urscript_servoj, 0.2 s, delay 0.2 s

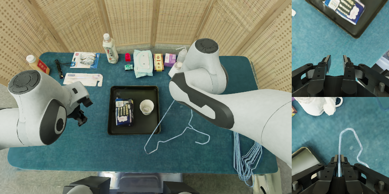R joints -51 17 57 -127 -20 135 4, 543 -204 168, 0 0 -100, -51 -86 0, 5. L joints 13 -30 -15 -157 -11 129 11, 362 232 233, 1 -2 -100, -77 -64 1, 26. Camera 217 -39 882, 35 1 -94, 6 -100 1
servoj([-0.8957, 0.2970, 0.9964, -2.2133, -0.3483, 2.3515, 0.0731]) # right
rq_move(240) # right
servoj([0.2242, -0.5202, -0.2671, -2.7475, -0.1995, 2.2473, 0.2001]) # left
rq_move(178) # left

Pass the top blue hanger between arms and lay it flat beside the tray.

servoj([-0.5951, 0.3762, 0.9372, -2.1168, -0.4085, 2.3054, 0.5760]) # right
rq_move(255) # right
servoj([0.1506, -0.5372, -0.2830, -2.8014, -0.3101, 2.3382, 0.1968]) # left
rq_move(177) # left
